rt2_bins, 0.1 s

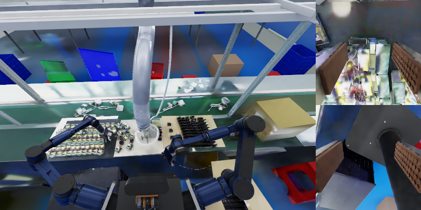R 207 -104 179, -10 16 -98, -86 -51 1, 60. L 486 431 50, 9 0 -100, -100 4 -9, 53. Camera -82 -44 1189, 65 -1 -76, -4 -100 -2

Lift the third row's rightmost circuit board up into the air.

0 128 128 128 128 128 128 48 128 128 127 128 128 128 77
